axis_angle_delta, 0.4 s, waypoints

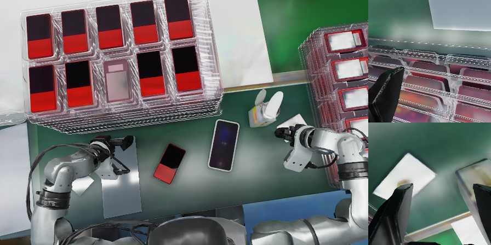R 221 -302 79, 19 12 -97, 40 90 19, 54. L 287 180 79, 39 -33 -86, 15 95 -29, 80. Camera 168 6 864, 17 -3 -99, -15 -99 0

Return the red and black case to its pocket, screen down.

right position: -1.4 12.6 1.8; rotation: 0.75 0.66 0.02 33.1; gripper: 5.5
left position: 0.0 0.0 0.0; rotation: -0.81 0.41 -0.43 0.1; gripper: 8.0
